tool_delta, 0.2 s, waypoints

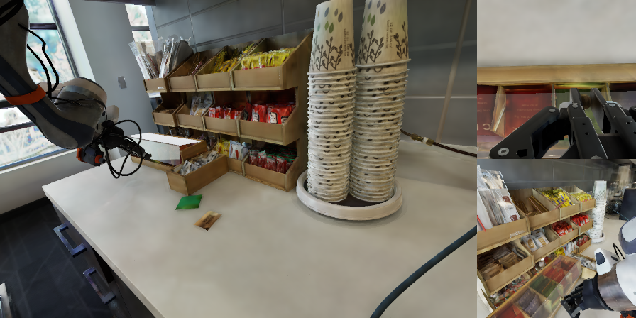R -367 263 770, 42 75 52, -78 0 63, 17. Camera 329, -5 38 92, 99 12 0

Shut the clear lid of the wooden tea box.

R503505518500498500483
